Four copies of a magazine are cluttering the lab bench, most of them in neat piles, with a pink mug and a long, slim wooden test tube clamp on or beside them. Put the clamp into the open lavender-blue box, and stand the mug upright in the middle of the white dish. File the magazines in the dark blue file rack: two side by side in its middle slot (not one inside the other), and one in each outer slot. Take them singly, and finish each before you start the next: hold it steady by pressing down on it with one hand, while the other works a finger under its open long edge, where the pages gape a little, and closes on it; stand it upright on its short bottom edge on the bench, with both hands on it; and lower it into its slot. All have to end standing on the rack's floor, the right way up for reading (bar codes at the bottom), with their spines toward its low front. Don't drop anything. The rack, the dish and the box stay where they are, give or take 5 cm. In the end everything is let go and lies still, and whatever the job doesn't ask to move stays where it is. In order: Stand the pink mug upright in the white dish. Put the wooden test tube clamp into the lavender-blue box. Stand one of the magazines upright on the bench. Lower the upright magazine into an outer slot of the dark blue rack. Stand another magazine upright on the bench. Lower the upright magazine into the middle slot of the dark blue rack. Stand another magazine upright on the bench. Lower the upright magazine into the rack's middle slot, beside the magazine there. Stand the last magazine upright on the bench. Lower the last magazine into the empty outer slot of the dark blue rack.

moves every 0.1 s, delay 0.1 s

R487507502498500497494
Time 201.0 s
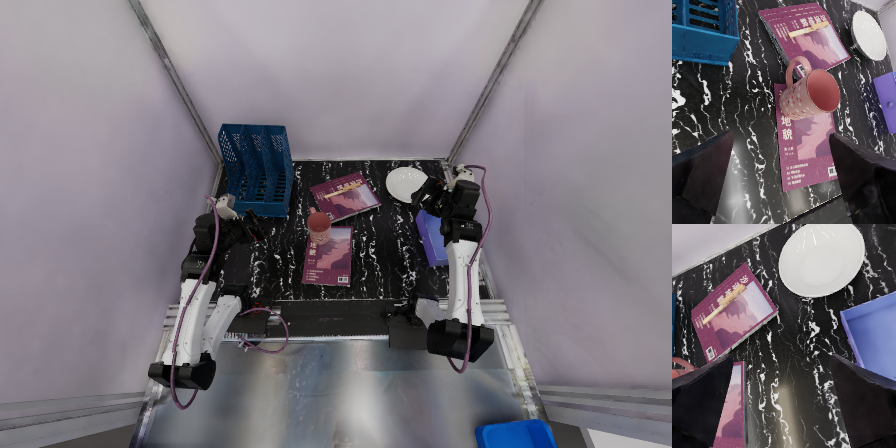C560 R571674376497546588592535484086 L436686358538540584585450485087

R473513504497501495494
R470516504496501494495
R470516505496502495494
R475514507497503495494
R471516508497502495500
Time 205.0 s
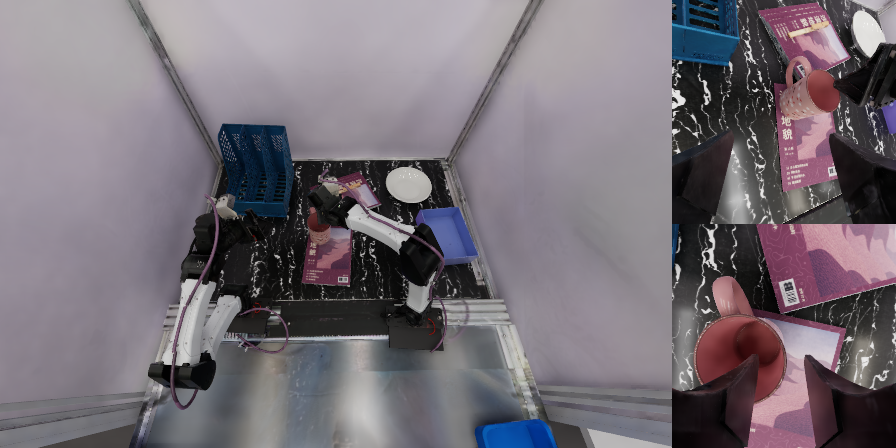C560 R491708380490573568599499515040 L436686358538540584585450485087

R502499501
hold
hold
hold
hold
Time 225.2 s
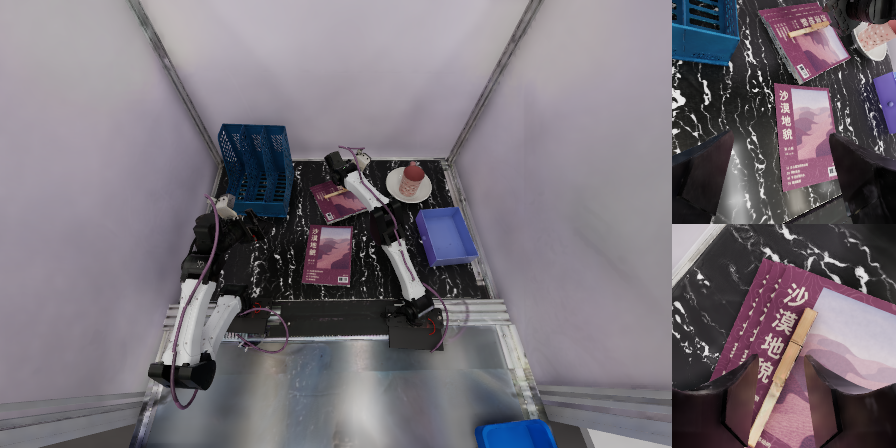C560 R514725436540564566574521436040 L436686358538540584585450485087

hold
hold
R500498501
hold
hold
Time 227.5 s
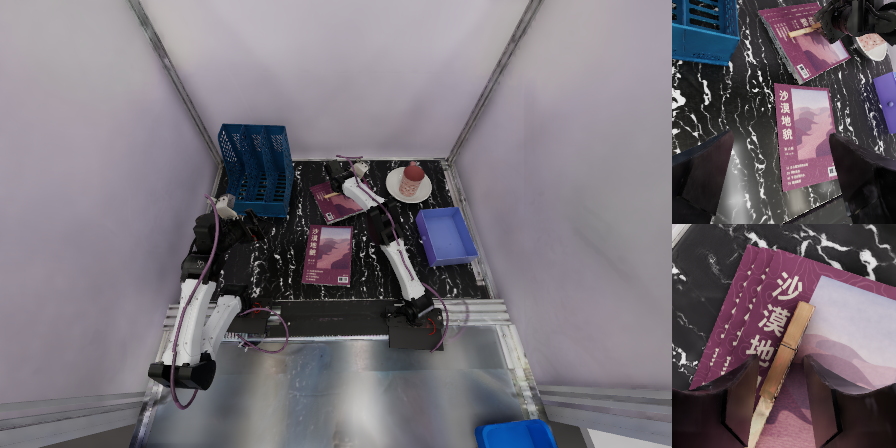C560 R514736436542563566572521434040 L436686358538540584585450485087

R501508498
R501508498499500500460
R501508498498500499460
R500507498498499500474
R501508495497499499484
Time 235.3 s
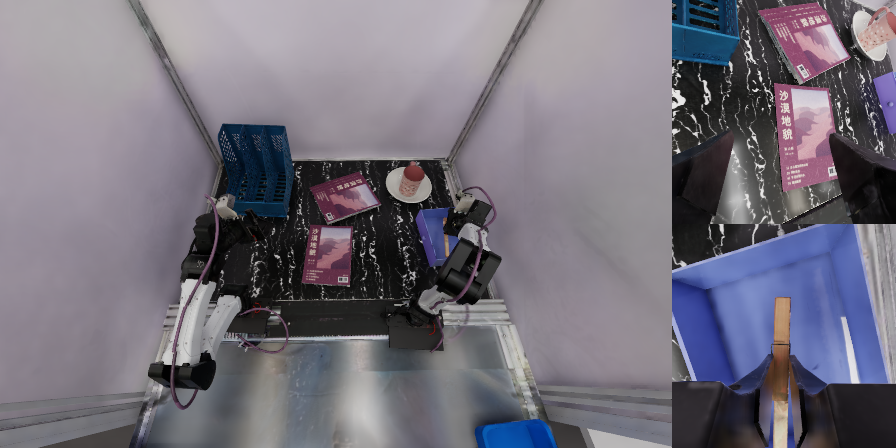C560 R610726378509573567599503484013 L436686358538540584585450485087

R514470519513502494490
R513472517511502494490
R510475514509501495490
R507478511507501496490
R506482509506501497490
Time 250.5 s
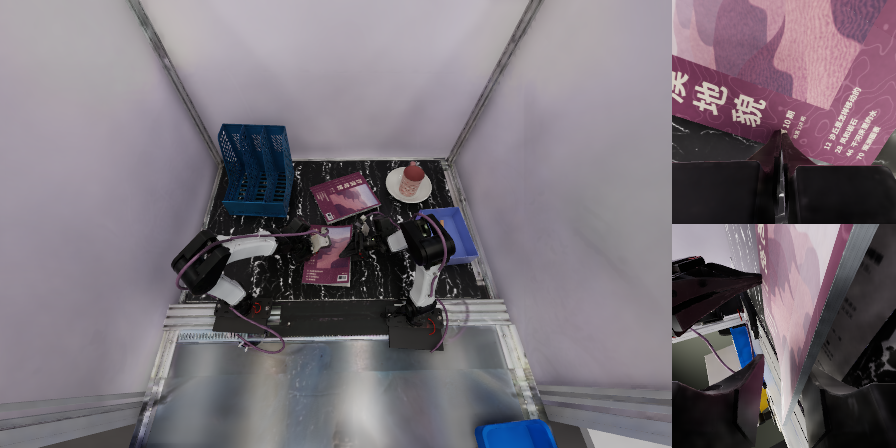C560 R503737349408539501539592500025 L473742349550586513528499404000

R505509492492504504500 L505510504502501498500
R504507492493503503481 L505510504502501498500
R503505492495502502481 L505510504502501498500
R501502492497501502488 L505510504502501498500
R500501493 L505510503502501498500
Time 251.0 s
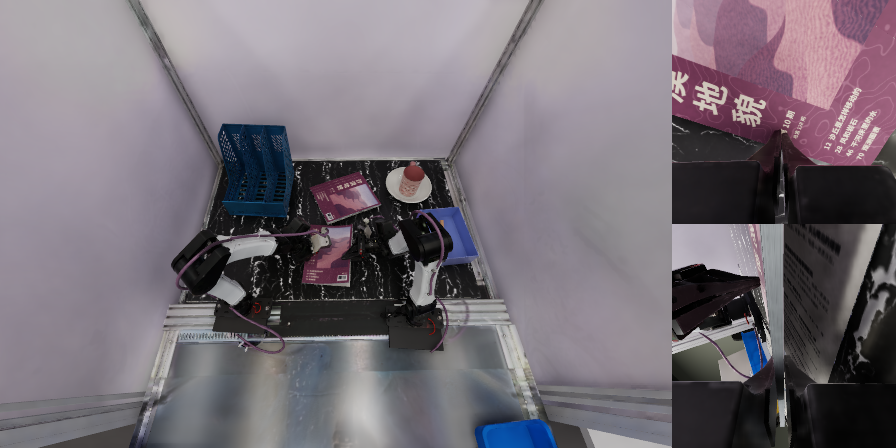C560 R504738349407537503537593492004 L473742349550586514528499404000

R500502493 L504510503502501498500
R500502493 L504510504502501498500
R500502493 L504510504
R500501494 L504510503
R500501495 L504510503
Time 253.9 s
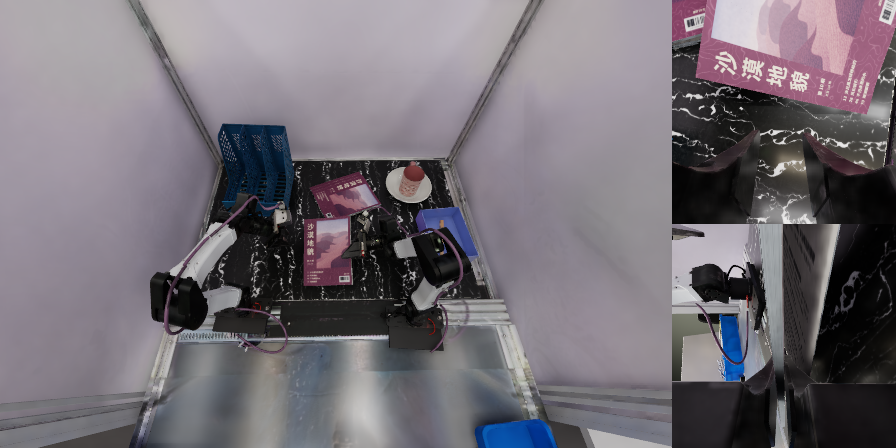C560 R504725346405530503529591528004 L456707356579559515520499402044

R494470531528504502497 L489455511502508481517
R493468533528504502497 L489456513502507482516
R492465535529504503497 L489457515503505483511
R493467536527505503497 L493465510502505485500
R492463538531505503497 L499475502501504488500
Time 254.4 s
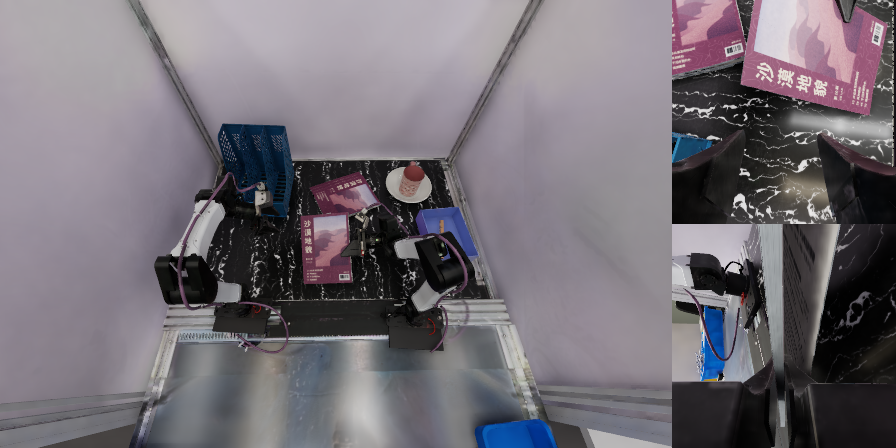C560 R503722347404527503526586545004 L449693365587547515517501401065

R491460540535505504497 L504484495499504490500
R490456542539504505497 L505488493499503492500
R489454544543504506497 L505489496499502492500
R490455545544504506497 L504489498499501493500
R489456544544504506497 L504489499500501493500
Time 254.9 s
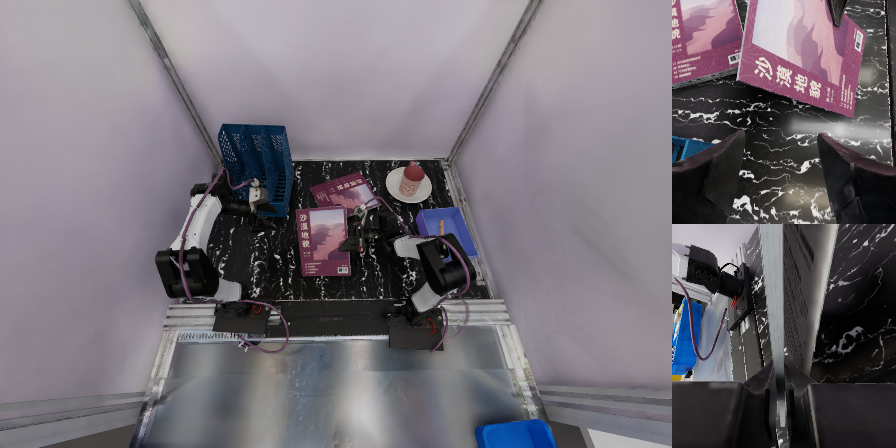C560 R501717351403523505521572566004 L448691365589543513514501401065

R489457544544504507497 L504490499500501494500
R489458544544504507497 L503493499500501495500
R490461543544504507497 L502496500499500497500
R490465543543503507497
R490467542543503508497
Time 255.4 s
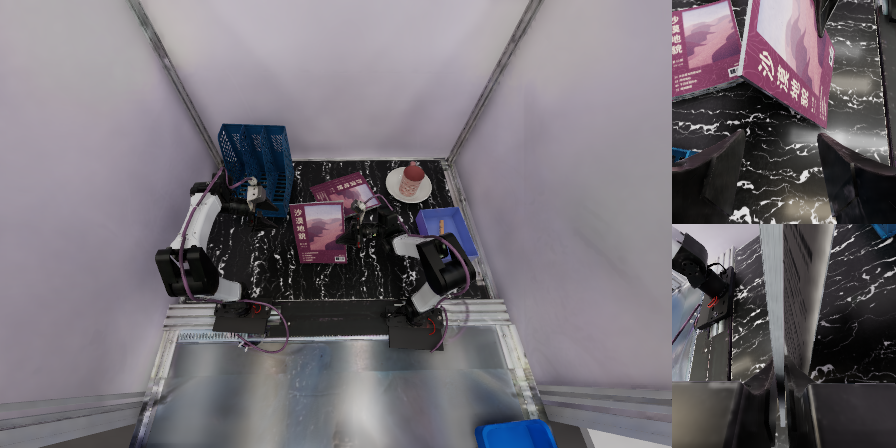C560 R498712357401515507513545588004 L449688365592538512513501401065

R490467541542503508497
R490476538539504508497
R491485536535504509497
R493495533528505508497
R495500529521506507497
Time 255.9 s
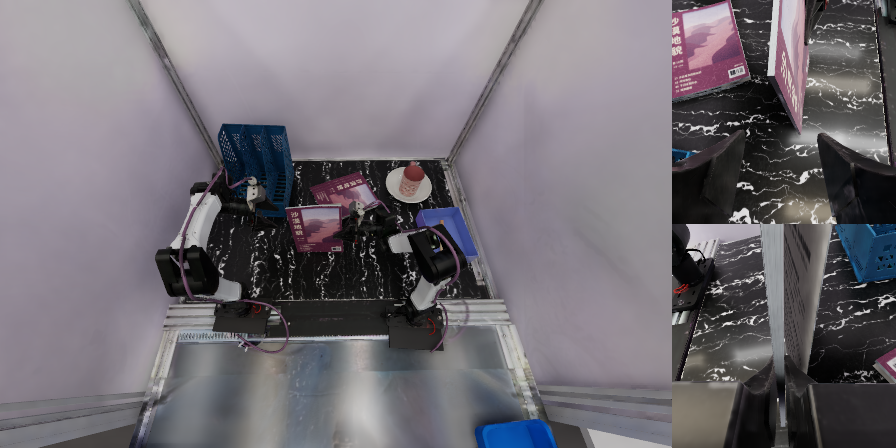C560 R495714363401509505506517598004 L449688365592537512513500401065

R497497525517507506497
R499496522512508504497
R500499520507509503497
R501502518504509502497
R501505518502510501497
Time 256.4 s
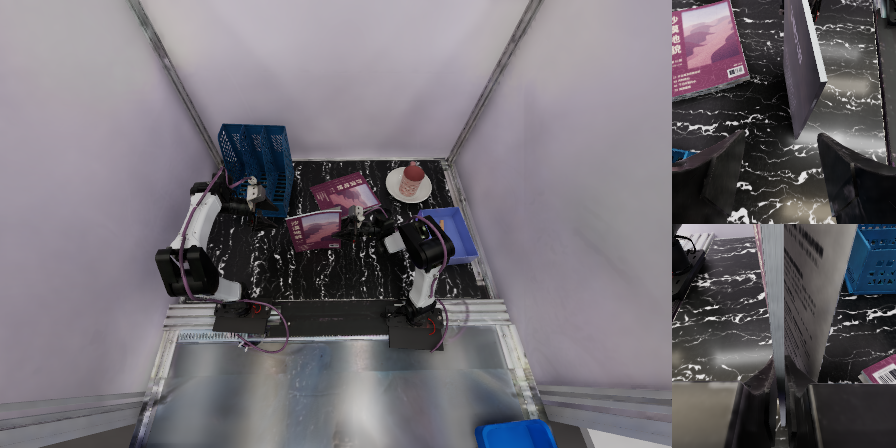C560 R494717365400504503503504600004 L450688365592537512513499401065

R502507517500510501497
R502509516499510500497
R502512516497510499497
R503514515496510499497
R503514515495511498497
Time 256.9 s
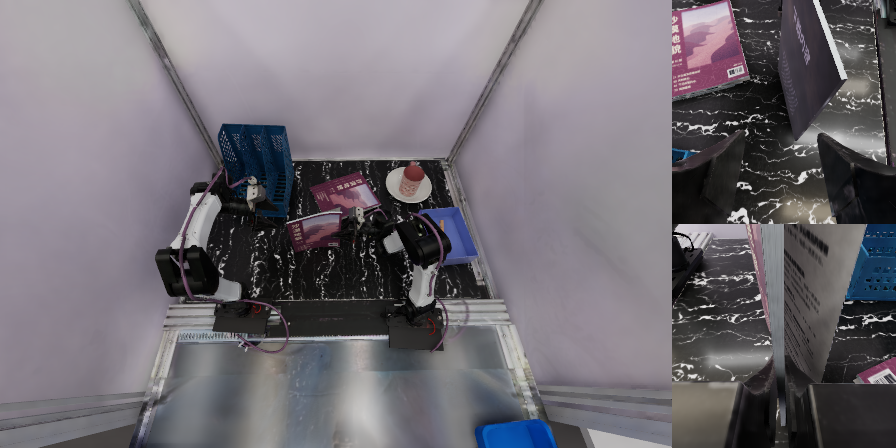C560 R493718366400502502502500600004 L450688365592537512513499401065

R503514515494511498497
R503513515493511498497
R503513515493511498497
R503513515493511498497
R503513515493511498497
R503513515493511498497
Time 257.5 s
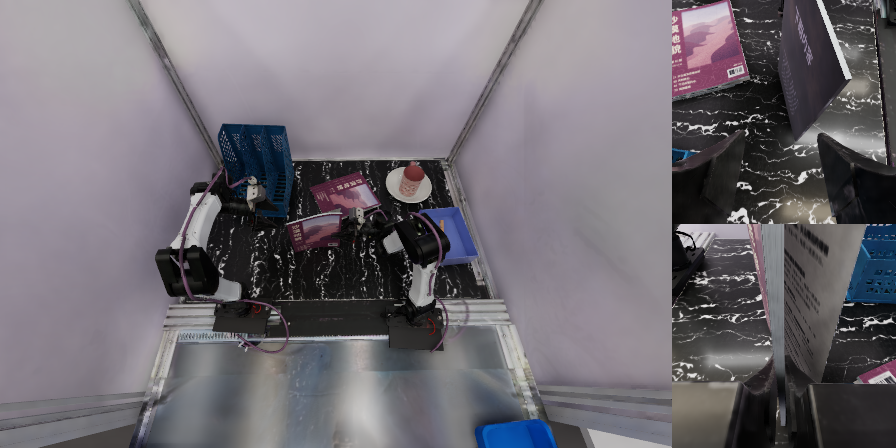C560 R493718365400501501501498600004 L450688365592537512513499401065

R503513515493511498497
R503513515493511498497
R504513515493511497497
R504513515493511497497
R504513515493511497497
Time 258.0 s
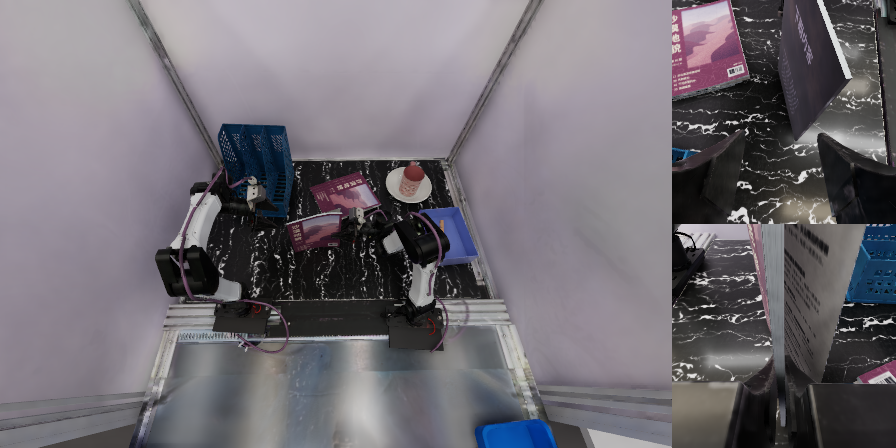C560 R493718365400501502502499600004 L449688365592538512513499401065

R504513515493511497497
R503512515494511498497
R503512515494511498497
R503512515494511498497
R503512514495510498497
R503512514495510497497
R503512514495510497497
R504512514495510497497
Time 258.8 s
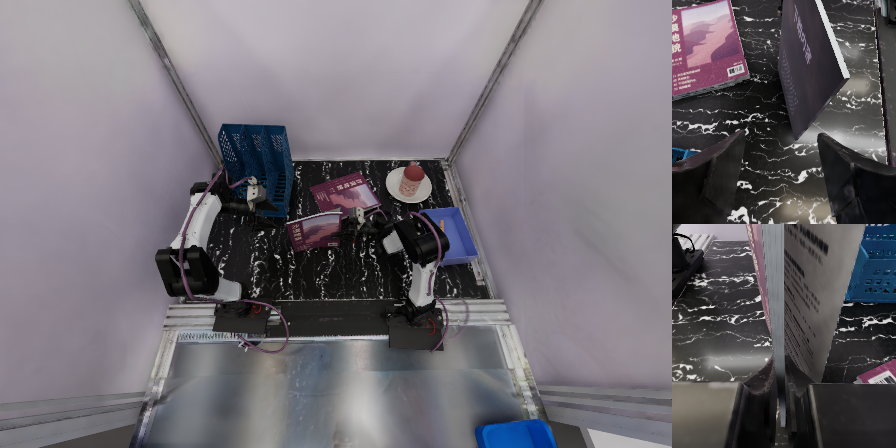C560 R493718366400500502502499600004 L449688365592538512513499401065

R504512514495510497497
R504512514495510497497
R503512514495510497497
R503512514495510497497
R503514514495510497497 L506501494502492500500
R504516514495510497497 L512503488504484500500
R504516514495510497497 L518504480506477500500
R504516514495510497497 L522500481509474500500
R504516514495510497497 L526501500507479498487
R503516513495510497497 L525506516503484497487
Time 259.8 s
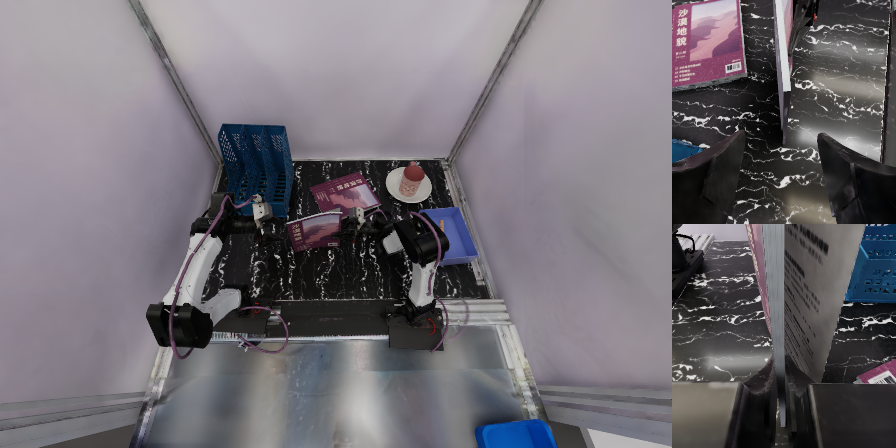C560 R493718366400500502502499600004 L455689353588538529528508404064

R503516513495510497497 L523509526499488497490
R503516513495510497497 L514511525498490498500
R504516513495510497497 L512509518500493499487
R504516513495510497497 L510506513502496499487
R504516513495510497497 L512507509502498499491
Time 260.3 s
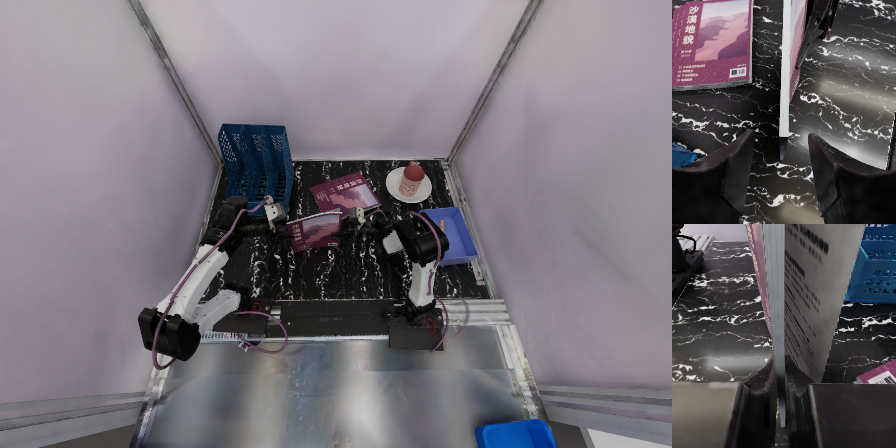C560 R493718366400500502502499600004 L462692357585538536537506407044

R503516513495510497497 L511510508
R504516514495510497497 L510511508501499500500
R504516514495510497497 L510510507501500500500
R504516514495510497497 L510509507
R503516514495510497497 L510509506
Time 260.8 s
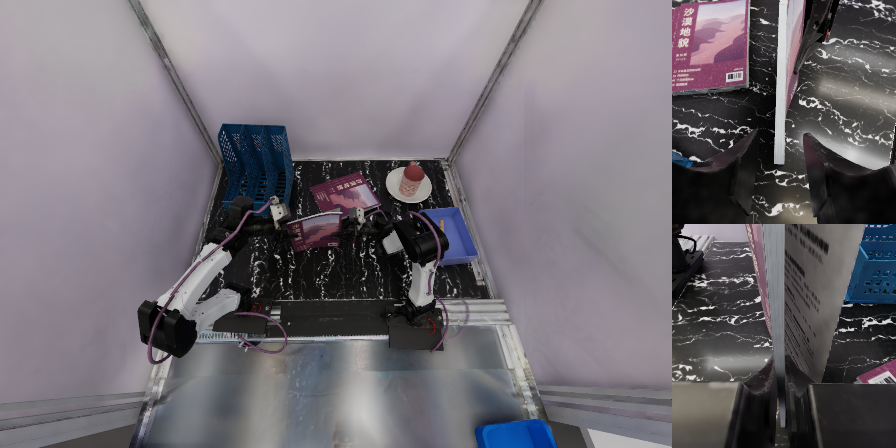C560 R493718366400500502502499600004 L465694358585539535536505407039

R504516514495510497497 L508507506
R504516514495510497497 L505505506
R504516513495510497497 L503504506
R504516513495510496497 L503505506
R504516513495510496497 L503505505501499499461
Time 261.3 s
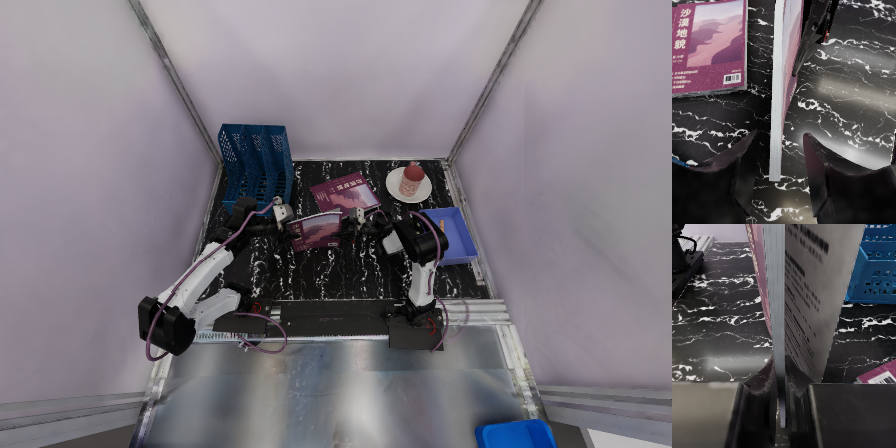C560 R493718366400500502502499600004 L467695358585539535535505407039

R504516513495510496497 L503505505501499499461
R504516513495510496497 L502504504501500499475
R504516513495509496497 L502503502
R504516512495509496497 L502503501
R504516512495509496497 L502503501
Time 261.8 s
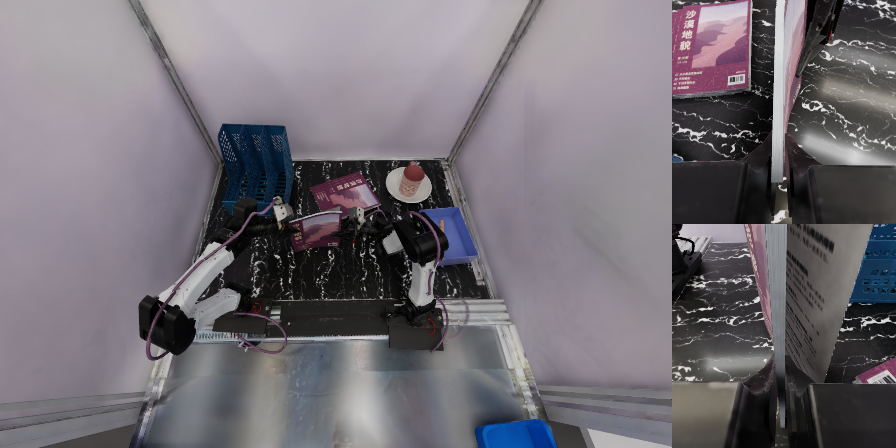C560 R493718366400500503503500600004 L467695359585538536536507407005

R503516512495509496497 L502503500
R504516512495509496497 L502503500
R504516512495509496497 L502503500
R504516512495509496497 L502503500
R503516512495509496497 L502503500
R503516512495509496497 L502503500
R504516512495509496497 L502503500
R504516512495509496497 L502503500
R503516512495509496497 L502503500
R503516512495509496497 L502503500
R503516512495509496497 L502503500
R504516512495509496497 L502503499
R504516512495509496497 L502503499
R504516512495509496520 L502503499
R503516512495509496520 L502503499
R503516511495509496517 L502503499
R502502512501507499500 L502503499
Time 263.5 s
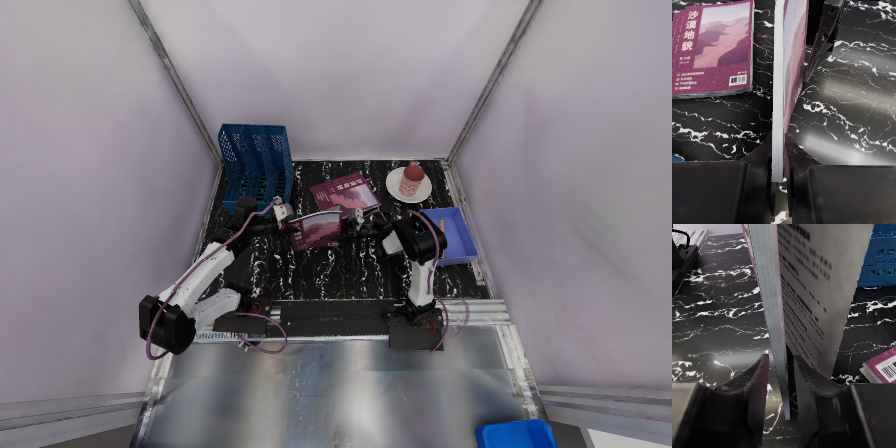C560 R494724366400505506506507600023 L467695359585538537537507407005

R500488512506505502500 L502503498
R499485510507503503500 L502503498
R499484507507501503500 L501502497
R513483501506498503500 L501502497
R527483495505496503500 L501502497
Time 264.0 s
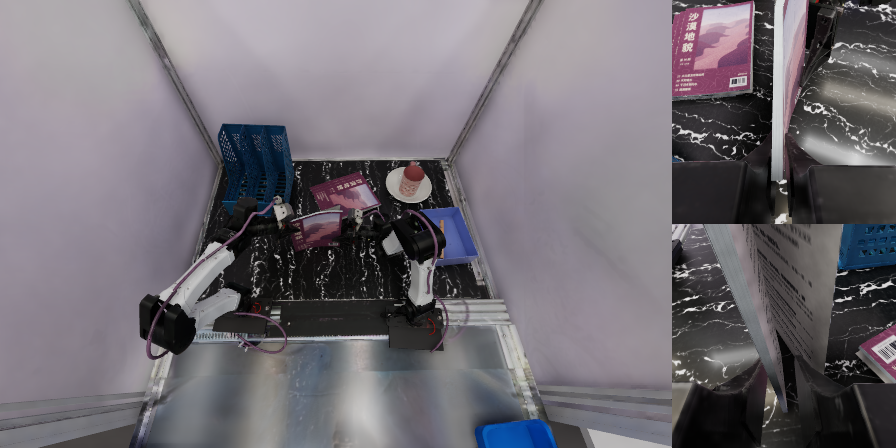C560 R494726368401507511512508599023 L467695360585537537537507407005

R527484493504496502500 L501502497
R533486492503497502500 L499487495497501502496
R532488493502498501500 L497473493495500503496
R531492493 L496467492494500503496
R521495493 L490456496496496502496
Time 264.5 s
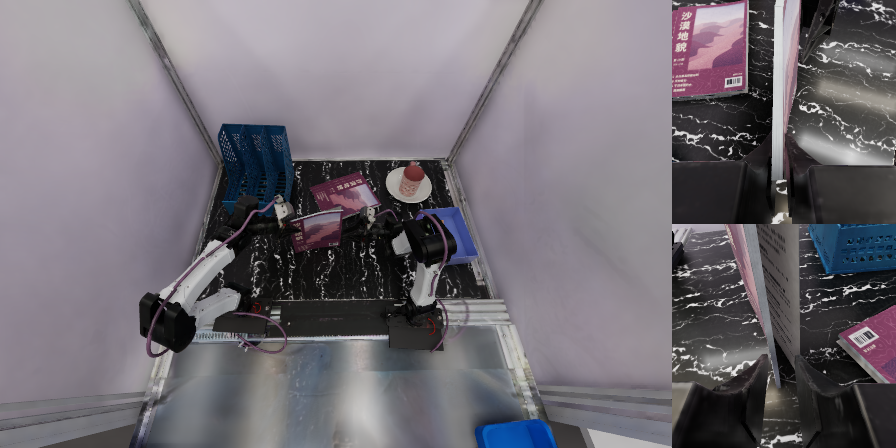C560 R505721369401504514514504599023 L468694359586540533535504406005

R509499490499496500500 L487447501500494500496
R502502488498495500500 L485437507504492499496
R501503489497496500500 L480434512506490498496
R501502491497496500500 L475436514506487498496
R501502492497497500500 L471441514505486498496
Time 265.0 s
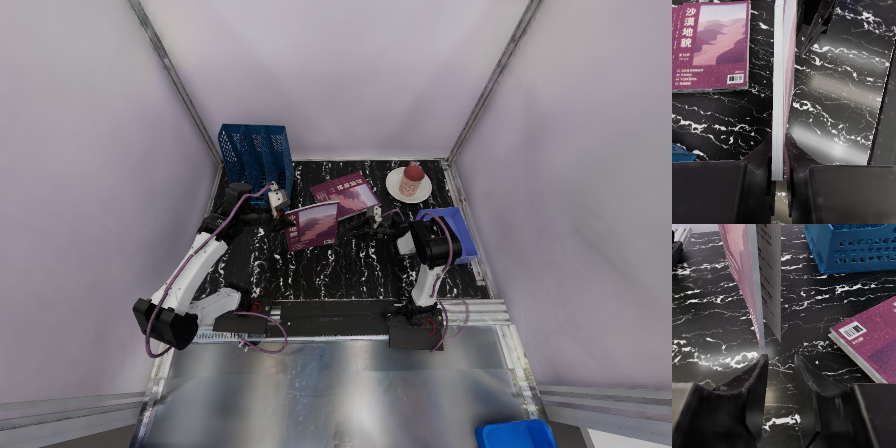C560 R509720369401503513514502599023 L463679359583543537541499409005

R501502493498497500500 L468445514505484498496
R501501495 L465448514505483498496
R501500498 L464450514506483498496
L461453514506482498496
L459455515507481498496
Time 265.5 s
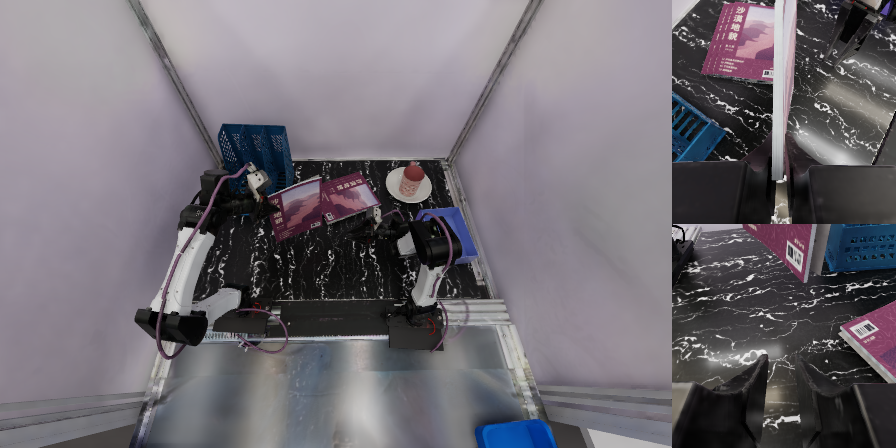C560 R509720367401504510511505599023 L452668365575543551557499418005

L462459513507482498496
L462460513507482498496
L461460513508482499496
L463461512508483499496
L461463513508482500496
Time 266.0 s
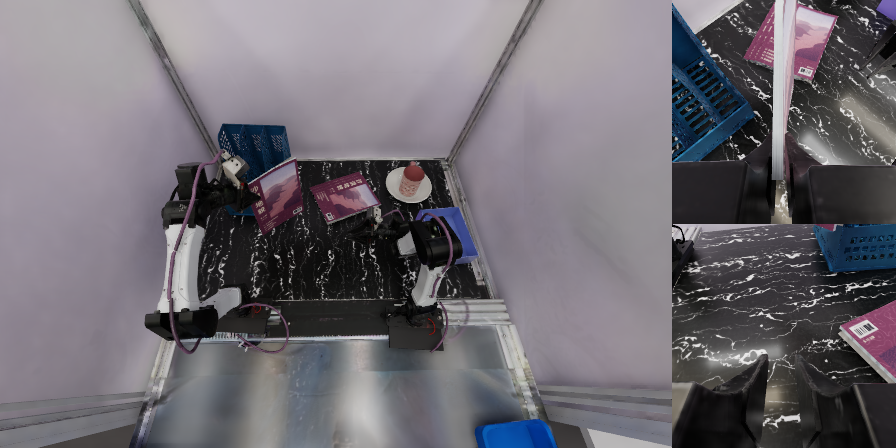C560 R509720367401504510511505599023 L436662371562543566574497433005

L460464513508481500496
L463466512508482500496
L459466513508480501496
L456466514508479502496
L457465514509480503496
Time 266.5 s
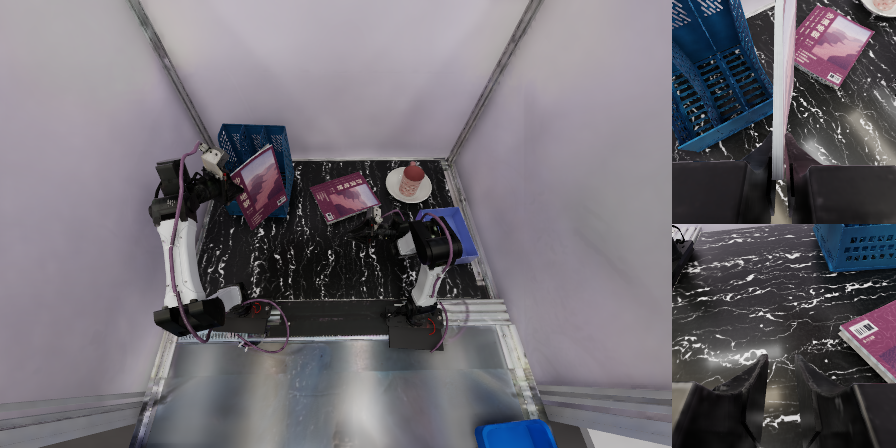C560 R509720367401504510511505599023 L423659376548542577586494449005

L453467516510478504496
L452468516510477504496
L455467516511478505496
L452469518512477506496
L452471519513477507496
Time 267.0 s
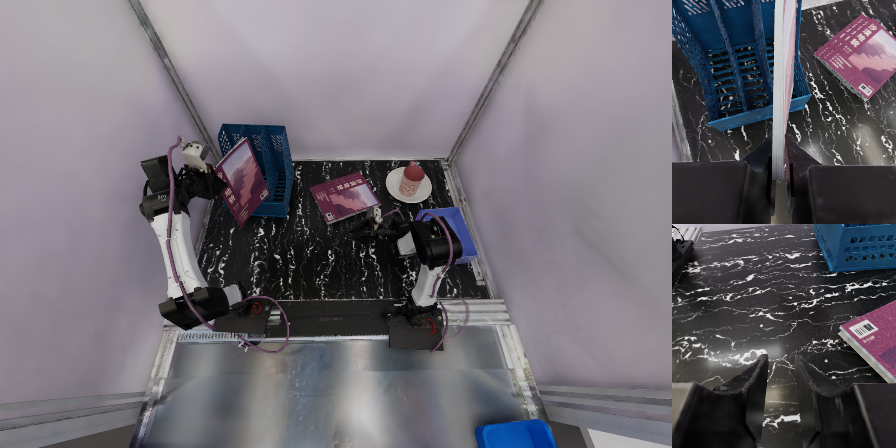C560 R509720367401504510511505599023 L409660381531545584595492469005

L451472518514478507496
L456481515512480506496
L463488512510484505496
L470489510509486505496
L474485508509488506496
